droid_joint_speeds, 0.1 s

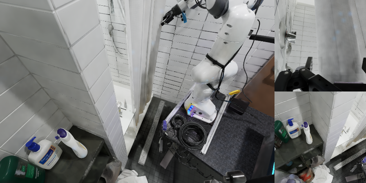R joints -34 4 -12 -113 54 116 -104, 540 -325 367, 63 38 -68, -52 86 0, 85. Camera -18 690 838, 40 -50 -76, -78 -62 0

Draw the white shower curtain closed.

[-0.17, -0.48, -0.12, -0.33, -0.19, -0.02, 0.15, 0.00]
